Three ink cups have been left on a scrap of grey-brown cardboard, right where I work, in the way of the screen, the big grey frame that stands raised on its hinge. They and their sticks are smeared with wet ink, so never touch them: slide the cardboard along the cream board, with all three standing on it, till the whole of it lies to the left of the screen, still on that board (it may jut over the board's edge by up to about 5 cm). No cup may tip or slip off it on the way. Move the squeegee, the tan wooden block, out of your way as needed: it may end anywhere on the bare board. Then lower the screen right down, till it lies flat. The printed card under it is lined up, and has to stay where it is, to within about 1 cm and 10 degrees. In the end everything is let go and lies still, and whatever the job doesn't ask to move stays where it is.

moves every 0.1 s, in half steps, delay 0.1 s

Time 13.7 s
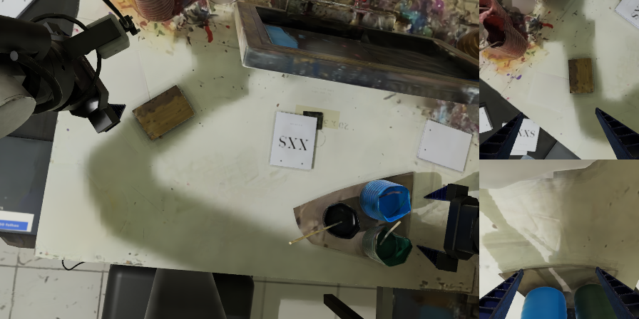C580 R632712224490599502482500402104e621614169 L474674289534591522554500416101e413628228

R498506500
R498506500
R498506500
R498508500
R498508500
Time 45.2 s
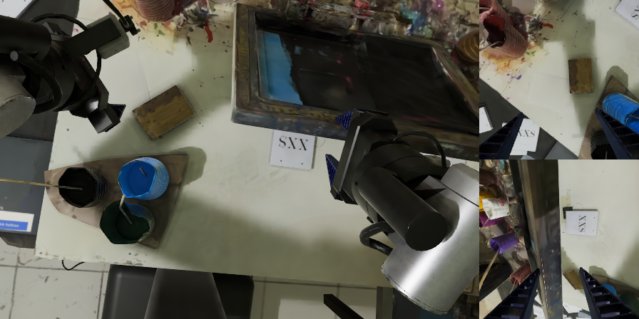C580 R561654263505593537486538408058e617591203 L474674289534591522554500416101e413628228

R497526472
R497526472
R496522476
R496522476496500499500
R496526476494500499500
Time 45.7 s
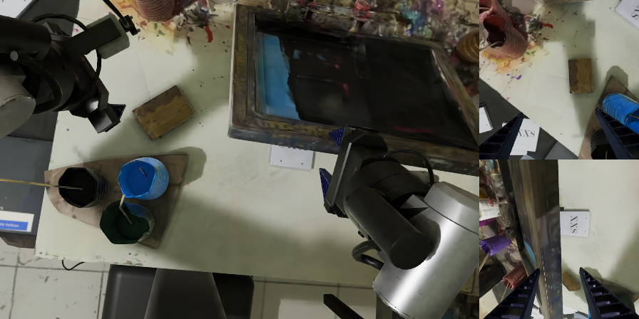C580 R560659259505593536486537408058e618593201 L474674289534591522554500416101e413628228

R497530472494498499500
R498530474
R496528474496500501500e502522491
R496528474e502524491
R496528474494500501500
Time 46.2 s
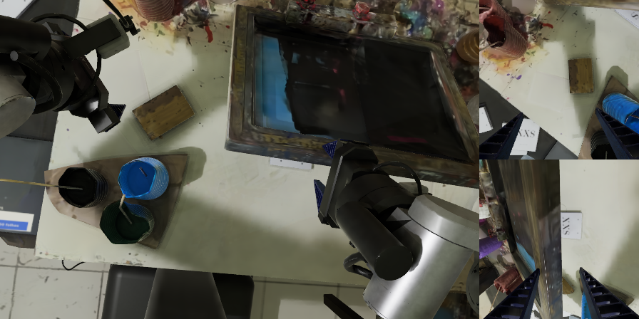C580 R559665254505594534486535407058e618596200 L474674289534591522554500416101e413628228

R497522478
R497524480
R497528478
R496530476494500501500
R496530476494500501500
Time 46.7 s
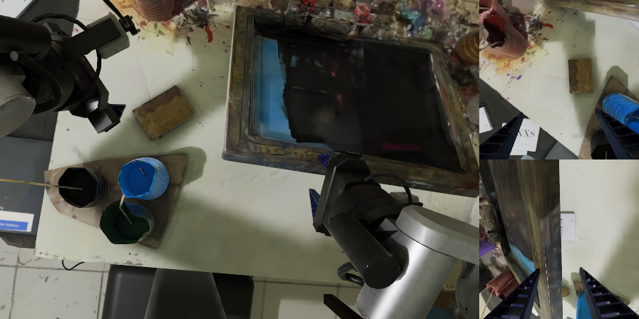C580 R559670250505595532486532406058e618599198 L474674289534591522554500416101e413628228

R497530478
R496530476496500499500
R495530477
R495524481494500501500
R495526481
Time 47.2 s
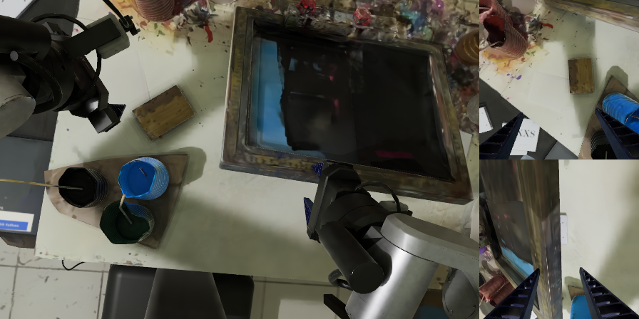C580 R558676246505595530486531406058e618603197 L474674289534591522554500416101e413628228

R498528482
R497532480496500501500
R497532480e495528489
R497532480494500499500e495530489
R497530480494500499500
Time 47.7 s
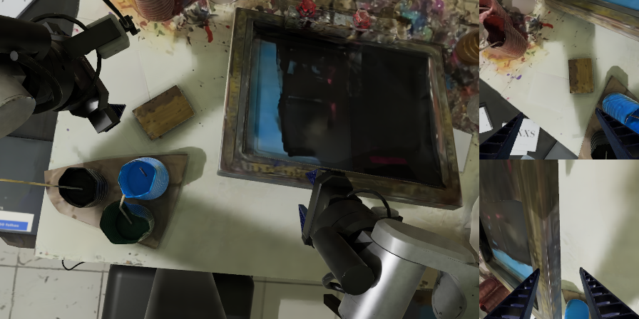C580 R558683242504596528486529405058e618607195 L474674289534591522554500416101e413628228

R498530484
R498526484
R499526486496500501500
R499530486
R499532486494500501500
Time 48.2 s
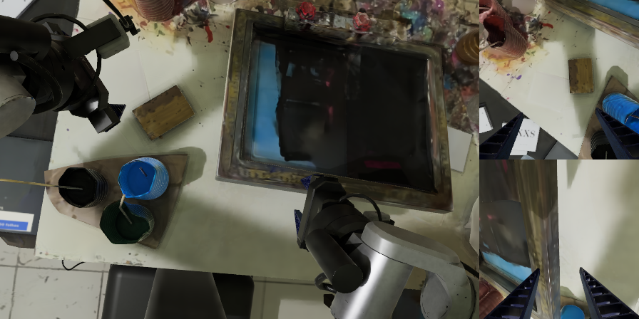C580 R557689240504596527486527405058e617610193 L474674289534591522554500416101e413628228

R499532486
R499532486
R498532484
R498532484496500501500
R499526486e493524489
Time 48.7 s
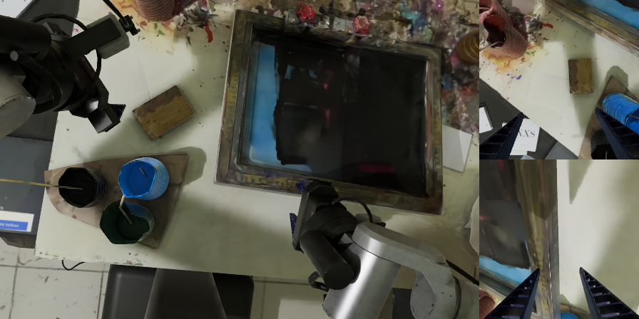C580 R557696238504597526486526404058e617614192 L474674289534591522554500416101e413628228

R499528488496502499500e491526490
R498530490496502499500
R500532490496500501500
R500532490
R500534490496500501500
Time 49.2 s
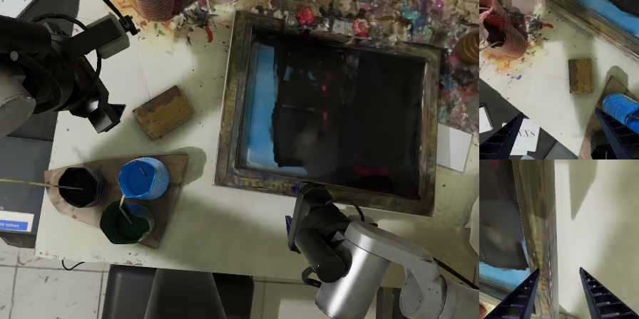C580 R557702236503597524486524404058e615618190 L474674289534591522554500416101e413628228

R500534490
R500532490496502499500
R500526490
R500520492496500501500
R500518492
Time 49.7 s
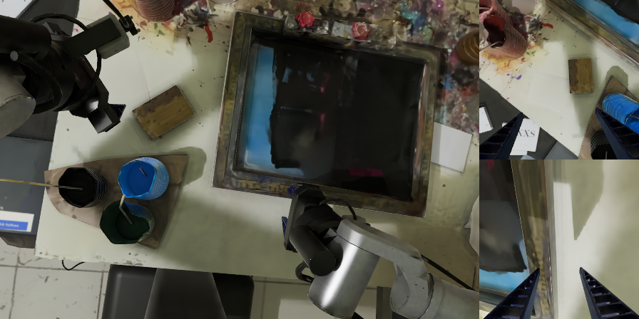C580 R556708235503598522486522403058e614621189 L474674289534591522554500416101e413628228

R501516494e493516489
R501516494e493516489
R501510496
R501506496
R522462491
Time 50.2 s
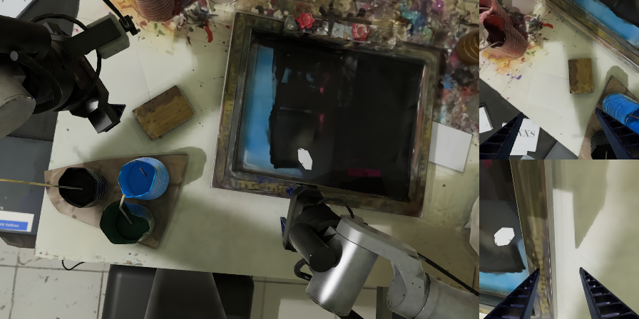C580 R556710235503598521486522403058e615620187 L474674289534591522554500416101e413628228

R544420486
R556396493501500498540
R552396494502498500540e541416466
R531438499502498500533e521454475
R508482500502502500514
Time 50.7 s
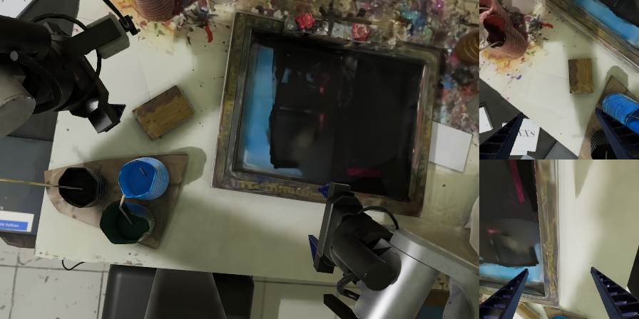C580 R568690233504598521486521403099e622607183 L474674289534591522554500416101e413628228

R497500497498500500505
hold
hold
hold
hold
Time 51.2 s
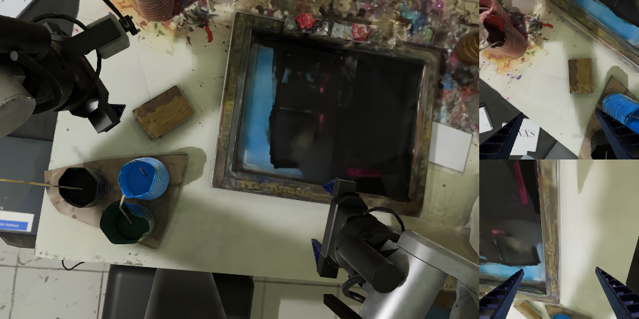C580 R567690232503598520486520403103e623606182 L474674289534591522554500416101e413628228

hold
hold
hold
hold
hold
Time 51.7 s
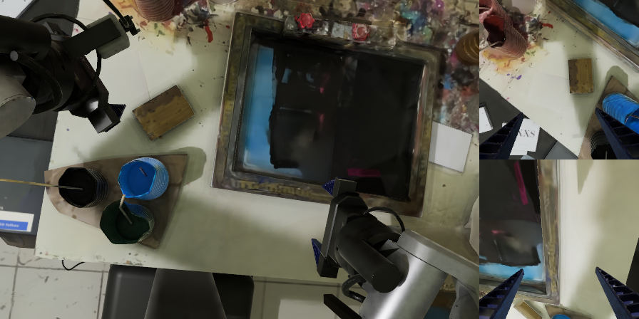C580 R567690232503598520486520403103e623606182 L474674289534591522554500416101e413628228

hold
hold
hold
hold
hold
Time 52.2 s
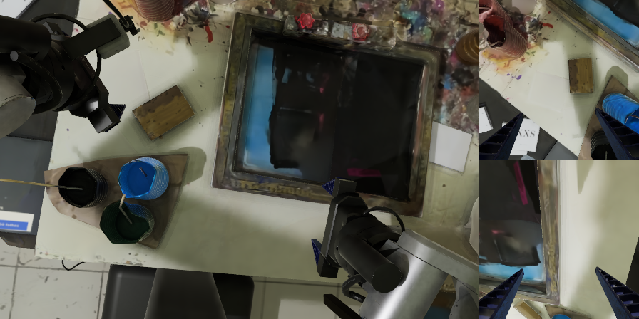C580 R567690232503598520486520403103e623606182 L474674289534591522554500416101e413628228

done
